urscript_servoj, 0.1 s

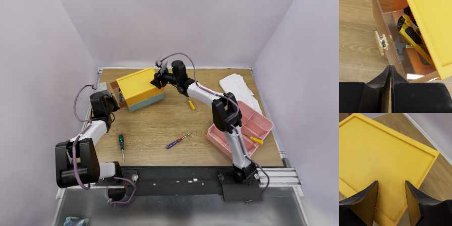R joints 34 136 110 12 -27 -8, 515 129 163, 46 86 -22, 88 -47 2, 43. L joints 9 77 34 19 6 -9, 389 344 122, 91 4 -41, 12 -98 18, 0. Camera -111 44 854, 50 -1 -87, -1 -100 0
servoj([0.5909, 2.3744, 1.9273, 0.2021, -0.4776, -0.1461]) # right
rq_move(127) # right
servoj([0.1490, 1.3485, 0.5989, 0.3319, 0.1010, -0.1601]) # left
rq_move(255) # left

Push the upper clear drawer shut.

servoj([0.5938, 2.3879, 1.9098, 0.1939, -0.4728, -0.1524]) # right
rq_move(125) # right
servoj([0.1066, 1.3765, 0.5946, 0.4238, 0.1471, -0.1592]) # left
